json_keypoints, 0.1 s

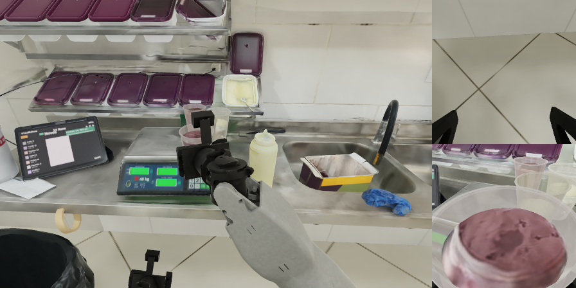R 608 107 194, 91 33 -26, 34 -94 0, 69. L 587 276 -304, 77 4 -64, -3 -99 -10, 89. Base. Camera 151 59 467, 88 0 -48, 1 -100 0
{"right": {"points": [498.8, 67.8, 226.0, 592.7, 148.9, 194.5, 622.8, 64.7, 194.3]}, "left": {"points": [494.7, 270.8, -227.7, 585.2, 221.3, -309.7, 588.4, 329.9, -299.1]}, "base": [0.0, 0.0, 0.000]}

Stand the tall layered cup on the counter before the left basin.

{"right": {"points": [494.5, 53.6, 219.2, 590.6, 130.2, 186.0, 617.4, 49.7, 186.2]}, "left": {"points": [494.2, 272.1, -227.7, 584.5, 222.7, -310.1, 587.6, 331.3, -299.4]}, "base": [-0.1, 0.0, -0.001]}
